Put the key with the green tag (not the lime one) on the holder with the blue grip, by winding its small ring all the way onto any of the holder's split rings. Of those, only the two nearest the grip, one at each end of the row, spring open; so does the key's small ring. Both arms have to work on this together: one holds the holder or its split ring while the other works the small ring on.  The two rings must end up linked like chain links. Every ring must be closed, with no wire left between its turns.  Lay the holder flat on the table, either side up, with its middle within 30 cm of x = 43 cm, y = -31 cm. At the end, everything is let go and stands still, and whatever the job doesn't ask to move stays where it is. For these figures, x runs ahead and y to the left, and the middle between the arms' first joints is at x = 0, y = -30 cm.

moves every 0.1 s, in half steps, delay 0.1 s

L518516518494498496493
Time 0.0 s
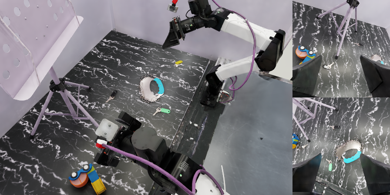C552 R515651441410544504522539589091 L467646326422520560550462578092

L537532537486498492493
L551544549480496487494
L541554537476482485492
L523554523474468487492
L520546519476464489494
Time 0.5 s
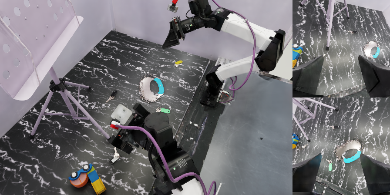C552 R515651441410544504522539589091 L479654338433532566558466575081

L521532521480466493492
L525524523484466494492
L527524527486470494494
L531528531486472494492
L533530533486476494492
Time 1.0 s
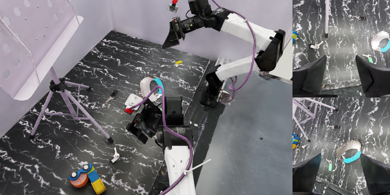C552 R515651441410544504522539589091 L487664346431548555550476583070

L537528535486478494494
L539528537486480494492
L541524537486482494492
L539526539486484494494
L541528541486486496492
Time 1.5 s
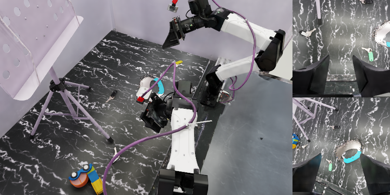C552 R515651441410544504522539589091 L498674356433561542542485590056

L543532543486488494492
L545534541486490494494
L545536543486492492494
L545538545488494492495
L541534541488494494500
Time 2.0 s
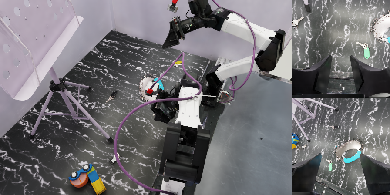C552 R515651441410544504522539589091 L507683368434569531536493593045

L541536545490496494500
L541538547490496496500
L537536543492498498500
L537538545492498498500
L533536543494498500500
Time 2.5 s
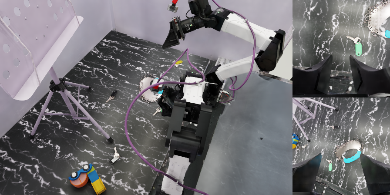C552 R515651441410544504522539589091 L515693378437573526534497594043

L529530545
L519518529
L515514522
L513508520
L515508524
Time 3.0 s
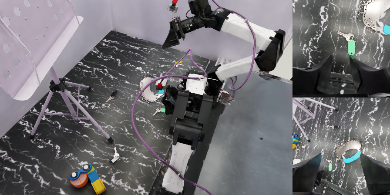C552 R515651441410544504522539589091 L520700385437574523534499594043

L515510522
L514508518
L512504516
L510502516
L510502516
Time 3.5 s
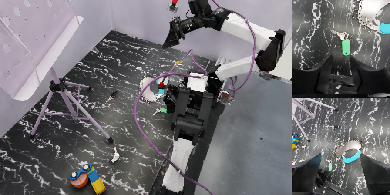C552 R515651441410544504522539589091 L521703389437574523534499594043

L510502516
L508500510
L506496506
L506492502
L504490502
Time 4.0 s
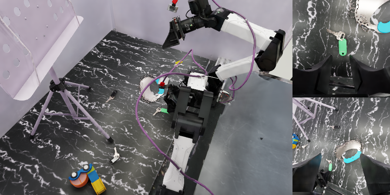C552 R515651441410544504522539589091 L522705391437574523533499594043

L504492502
L504492502
L502492500
L500496496
L494498492
L492498492
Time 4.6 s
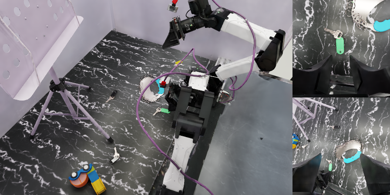C552 R515651441410544504522539589091 L524704392438574525534497594043

L494498496
L494498498
L496498500
L496498502
L496498502
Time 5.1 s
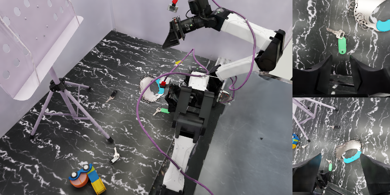C552 R515651441410544504522539589091 L523704391437574523534499594043

L498498502
hold
hold
hold
hold
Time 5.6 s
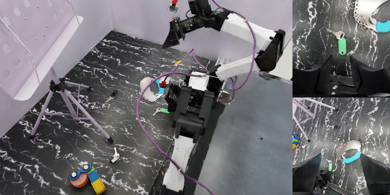C552 R515651441410544504522539589091 L523704391436574523534499594043

L492518506500498500500
L486532508500496500500
L482540510
L482542510502496498500
L480540507
L480536503500494498500
L484536504
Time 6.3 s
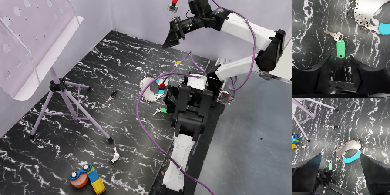C552 R515651441410544504522539589091 L522709393436573523532498595043

L488528502
L490526500
L492524500
L492528498
L490530496
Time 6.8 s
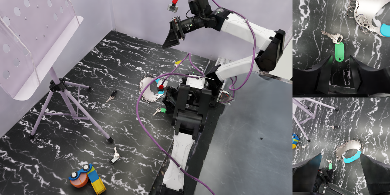C552 R515651441410544504522539589091 L521712394436573522531498595043

L490526494
L490520494
L490514496
L490514494
L490514494
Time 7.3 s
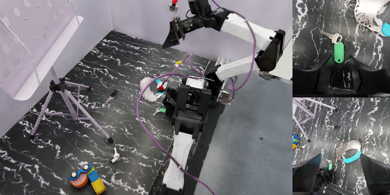C552 R515651441410544504522539589091 L521714394436573522531498595043

L492512494
L494512492
L494512490
L494512490
L496512490
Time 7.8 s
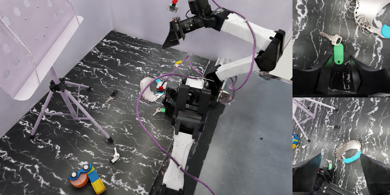C552 R515651441410544504522539589091 L520714394435572523531497595043

L498512490
L500512492
L502512492
L502512492
L502512492
L502512492
L502512492496500496469
L502512492496500496469
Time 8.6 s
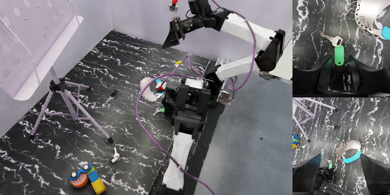C552 R515651441410544504522539589091 L519714394435572523531497595039

L504512492496500496477
L508512492494500496492
L508512492494500496492
L508512492494500496492
L508512492494500496490
L508512492494500496490
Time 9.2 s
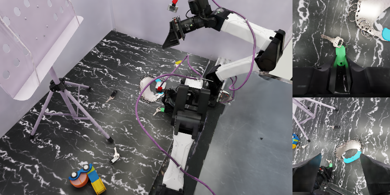C552 R515651441410544504522539589091 L519714394434572523530497595021

L508512492494500496490
L508512492494500496490
L508512492494500496490
L508512492494500496490
L508512492494500496490
L508512492494500496490
L508512492494500496490
L508512492494500496490
L508512492494500496490
L508512492494500496490
L508512492494500496490
L500484488494500496490
L492456484494500496490
L485430480494500496490
L479404475496502496490
L482382482500502494490
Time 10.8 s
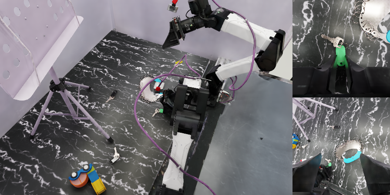C552 R515651441410544504522539589091 L517714393435573520529499596021

L488366490506502492490
L494370494506498486490
L494380498505494480490
L496396494503490472490
L500406490501486466490
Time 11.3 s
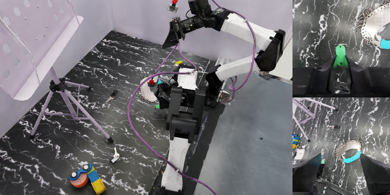C552 R515651441410544504522539589091 L513700390438577516525500597021

L504412486501484460490
L508414486503482456490
L510420486503480454490
L510424484503478452490
L510426484505478452490
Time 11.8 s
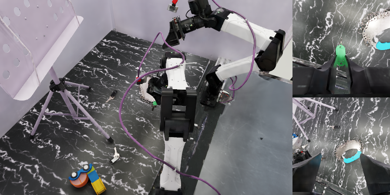C552 R515651441410544504522539589091 L509691389457590506511499599020

L512430484507476450490
L512436482507476450490
L514434484511476450490
L514430488513476452490
L514428490517476452490
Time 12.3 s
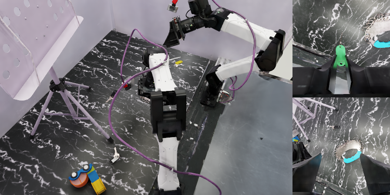C552 R515651441410544504522539589091 L506686386483599500494499600020

L512420492521476453490
L510418492523474453490
R493506474504486504460 L510418488525474455490
R487512448510474508460 L510424486523474455490
R480518425514462512460 L512430484523476455490
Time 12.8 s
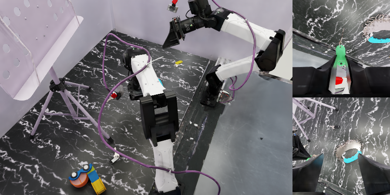C552 R515651441410544503522539589081 L502681384506600504478497597020

R476512415518454518470 L508432492525476455490
R472502419521454527474 L506434494529476455490
R468498419521452529487 L504432498533476457490
R466498417521452531500 L502430500535476459490
R466494417519452531500 L500428504537476459490
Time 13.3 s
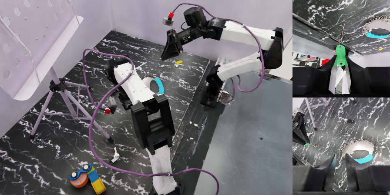C552 R512658426410541483499535594024 L499678379530594513460501591020

R464496417519452533500 L498428506539476461490
R464496417517452532500 L496432504541476461490
R462498417517452534500 L494432504541476461490
R462500417515452534500 L492430504543476463490
R462498415515452536500 L490428506545476465490
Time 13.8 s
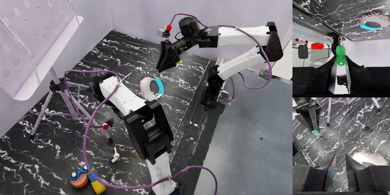C552 R507662409415532459465525590024 L494675376549581533442502581020

R462494413513452538500 L488430504547476465490
R464490417513454538500 L488430506547478467490
R468486427511460538500 L488430508545480471490
R474484439509464536500 L492430512541484477490
R485482458505474530500 L500432514534490485490
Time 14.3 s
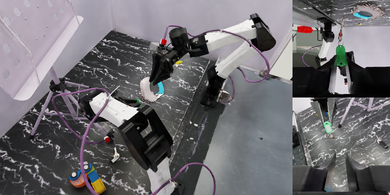C552 R502666396424526441443516580024 L489673373556565551430504571020

R489482464505478526500 L506434514528494493490
R491484466503480522500 L510438514522498497490
R491490464503480520500 L512442512520500499490
R491494468504482516500 L512446512518500498490
R493490470504484518500 L510448510516500498490
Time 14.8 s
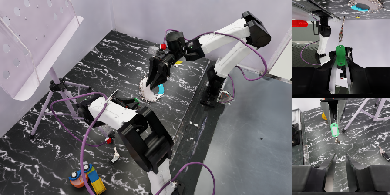C552 R499666390429520433433509573024 L487671373556558559427502568020

R495488472504484518500 L510454510514500498490
R495486472504484518500 L508466508510500500490
R495488474504484516500 L502480506
R497488480502486514500 L500490506
R498484484502490512500 L500496506
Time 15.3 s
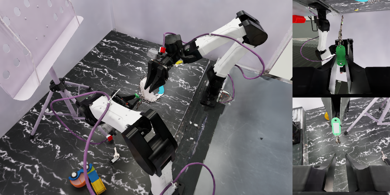C552 R498668386433519428428505569024 L488665374556553563426499567020

R500480488502492512500
R500480488502494512500 L502504502
R500480488502494512500 L500506500
R500480488500494510500 L498506500
R500482492500494510500 L498504500
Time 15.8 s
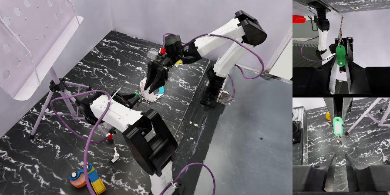C552 R498668385434518427426504567024 L488664375556553564426498567020

R500484496500496508500 L500504500
R498488498 L500504500
R498492498 L498504500
R498496500 L500504500
L500504498
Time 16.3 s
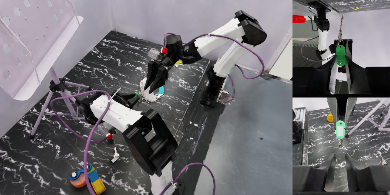C552 R498666384435515425425501566024 L488664375556553564426498567020

L500504500
L500504500
L500504500
R492498494510494492500 L500504500
R486500488520486487500 L500504498
R480506481529478481495 L498504498
R487530480533476471495 L500504498
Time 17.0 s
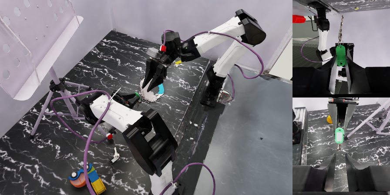C552 R496663383436516425423498564024 L488664375556553563426498567020

R496554482535474461493 L498504498
R504560482537474459500 L498504500
R508556484533476461500 L498504500
R514554486529480465500
R522552493523486471500
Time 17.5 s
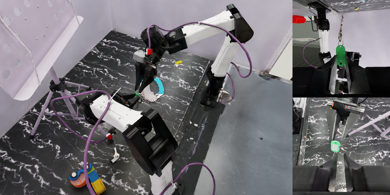C552 R488661378451537421414494551016 L488664375556553563426498567020

R522548495517492474500
R518542496513496480500
R512534496508500484500
R506532496506502486500
R502530494506502488500
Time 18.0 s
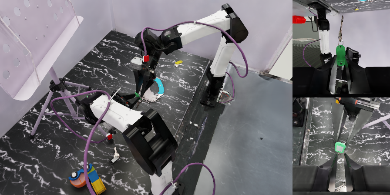C552 R490665376459546421411497545016 L488664375556553563426498567020

R500528494504502488500
R500524498504504490500
R502520500502504490500
R504518500502504492500 L502494500
R504516500502502492500 L502494500
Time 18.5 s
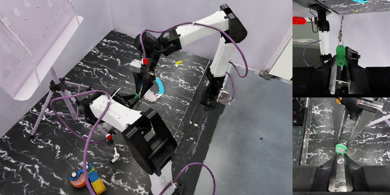C552 R490666375460547422410497544016 L488665375556554563426498567020

R504518500502502492500 L502494500
R504516500502502492500 L502494500
R504516500502502492500 L502494500
R504514500502502492500 L502494500
R504512500500502492500 L502494500
R506508500500500494500 L502494500
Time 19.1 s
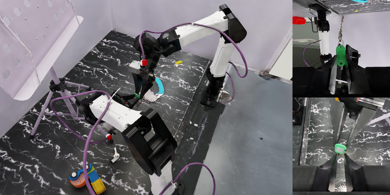C552 R489668375460549423411498545016 L488665375556554563426498567020

R506500502 L502496500
R506496502
R506496502
R504494502
R504496502
R504494500
R504496500
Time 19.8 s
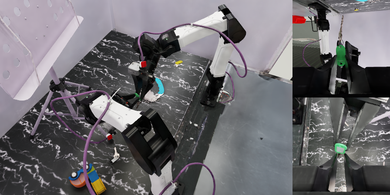C552 R490669375460550423411500546016 L488665375556554563426498567020

R504496500
R504496500
R502496500
R504496500
R504496500
R504496498
R504496498
R500496498
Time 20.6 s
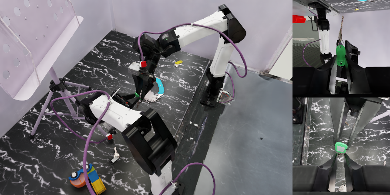C552 R490669375461551423411501546016 L488665375556553563426498567020

R496494498
R494494498
R494494498
R494494498
R494494500
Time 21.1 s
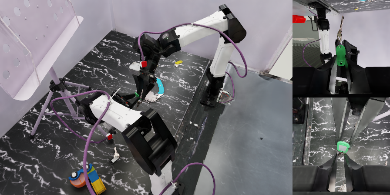C552 R491669375462551423411502545016 L488664375556553563426498567020

R494496498
R494498500
R494500500
R496500498
R496500500
R496500500
R496500500
R496500500
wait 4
